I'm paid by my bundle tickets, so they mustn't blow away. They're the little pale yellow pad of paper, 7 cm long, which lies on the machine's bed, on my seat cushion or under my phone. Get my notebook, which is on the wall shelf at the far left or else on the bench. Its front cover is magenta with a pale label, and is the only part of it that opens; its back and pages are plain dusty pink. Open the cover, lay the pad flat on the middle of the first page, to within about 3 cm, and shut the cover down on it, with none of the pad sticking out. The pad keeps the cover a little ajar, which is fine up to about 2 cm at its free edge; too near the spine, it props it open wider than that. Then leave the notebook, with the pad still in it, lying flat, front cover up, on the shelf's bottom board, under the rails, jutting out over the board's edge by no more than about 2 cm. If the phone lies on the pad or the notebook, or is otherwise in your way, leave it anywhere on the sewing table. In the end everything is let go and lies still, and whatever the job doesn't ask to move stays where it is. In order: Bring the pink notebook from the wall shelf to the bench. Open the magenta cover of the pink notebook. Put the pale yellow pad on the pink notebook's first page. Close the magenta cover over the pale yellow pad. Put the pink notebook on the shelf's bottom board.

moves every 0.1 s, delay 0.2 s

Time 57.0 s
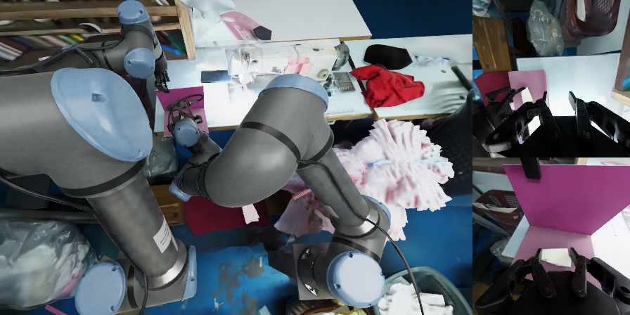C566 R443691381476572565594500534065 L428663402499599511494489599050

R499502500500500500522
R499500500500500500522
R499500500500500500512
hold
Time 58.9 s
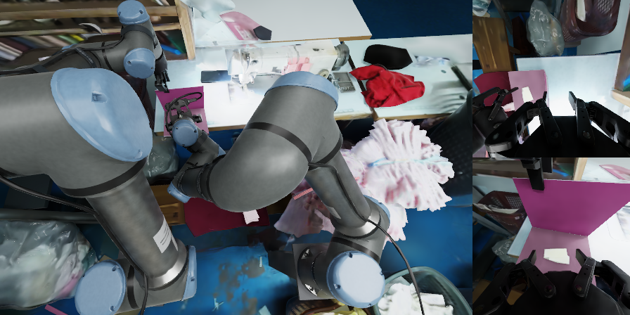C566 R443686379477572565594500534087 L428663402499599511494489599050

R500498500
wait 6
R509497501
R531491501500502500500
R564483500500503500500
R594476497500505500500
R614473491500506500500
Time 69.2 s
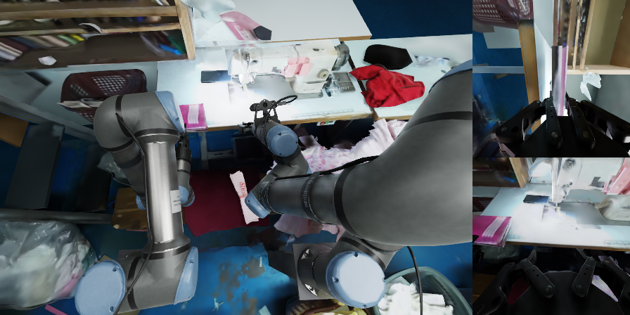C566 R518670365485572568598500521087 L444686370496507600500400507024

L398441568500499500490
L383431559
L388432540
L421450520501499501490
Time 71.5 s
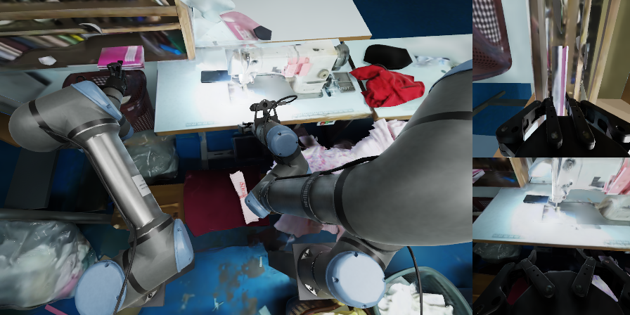C566 R518670365485572568598500521087 L367671447495507600500400507024

L486509539
L489506531
L493505522
L496503513
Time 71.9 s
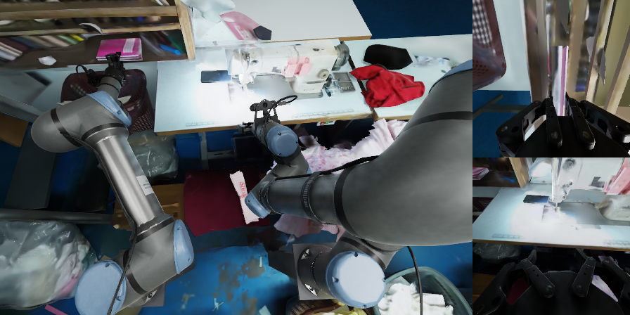C566 R518670365485572568598500521087 L361674462495507600500400507024

L499503506
L500503502
L500503500
L500503500
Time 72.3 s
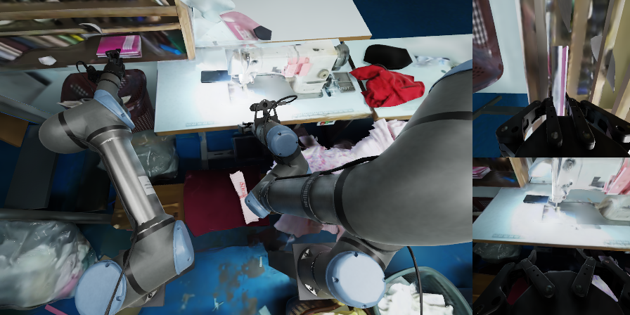C566 R518670365485572568598500521087 L360674465495507600500400507024

L500502500
hold
hold
hold
L500506502
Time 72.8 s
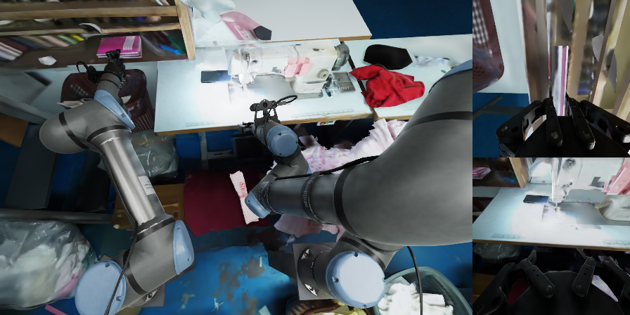C566 R518670365485572568598500521087 L360674465495507600500400507024

L500512505
L499516507
L500512505
L500509502
L501507501
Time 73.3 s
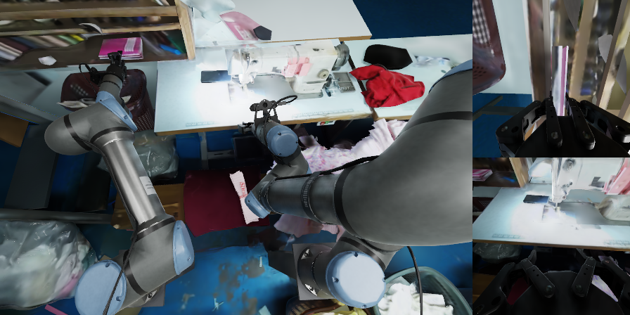C566 R518670365485572568598500521087 L359679467495507600500400507024

L500505500500500500526
L500501500500500500526
L500500500500500500526
L500499500500500500518
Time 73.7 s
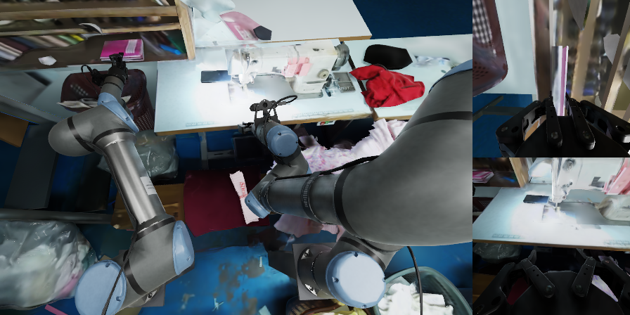C566 R518670365485572568598500521087 L360681467495507600500400507032

L500499500500500500507
hold
hold
hold
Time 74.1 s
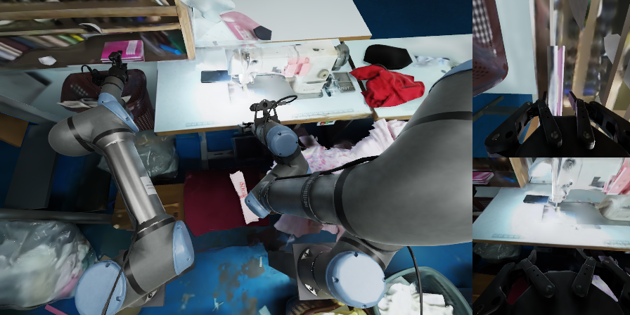C566 R518670365485572568598500521087 L360681467495507600500400507050

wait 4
L500500495
L501500490
L501500487
L501499488
L500499490
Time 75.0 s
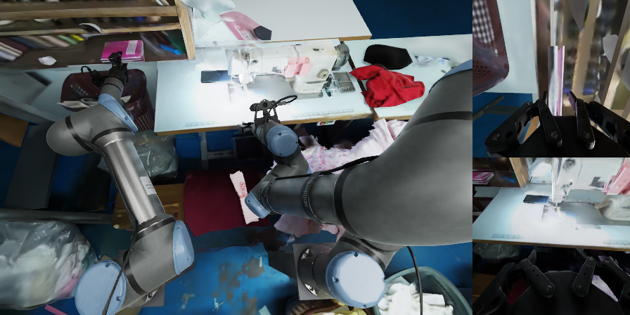C566 R518670365485572568598500521087 L360681464495507600500400507050

L500499491
L500499492
L501500492
L500499493
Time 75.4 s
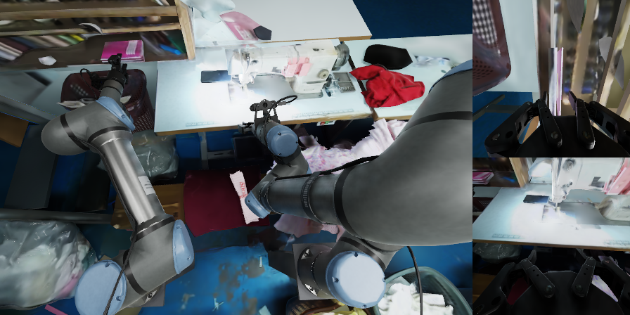C566 R518670365485572568598500521087 L360681461495507600500400507050

L499494496500498500500
L499487498500496500500
L499483500500494500500
L501486500500496500500
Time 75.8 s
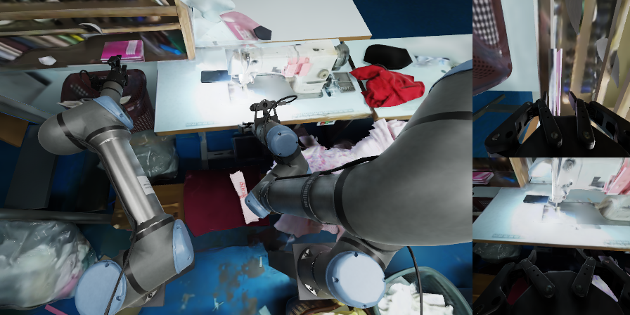C566 R518670365485572568598500521087 L360679459492508599499400508050

L500492500
L501498500
hold
hold
